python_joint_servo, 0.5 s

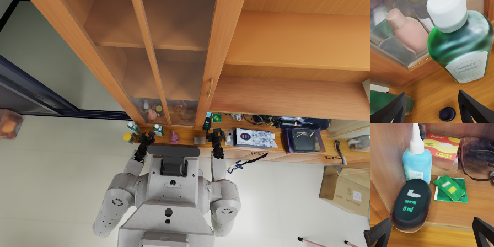R joints 31 -8 -3 126 -3 -28 4, 439 -243 105, 91 7 -41, 10 -99 5, 89. L joints -40 26 -2 -137 -8 44 5, 363 245 121, 80 -4 -60, -34 -85 -40, 58. Camera 51 -44 1274, 34 2 -94, 6 -100 0
right.servo_j([0.549, -0.132, -0.050, 2.197, -0.057, -0.497, 0.078])
right.gripper.move(0.089)
left.servo_j([-0.695, 0.447, -0.029, -2.396, -0.146, 0.759, 0.085])
left.gripper.move(0.058)

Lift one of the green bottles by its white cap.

right.servo_j([0.517, -0.477, 0.043, 2.228, 0.010, -0.654, 0.350])
left.servo_j([-0.759, 0.425, 0.078, -2.421, -0.014, 0.599, 0.198])
left.gripper.move(0.060)
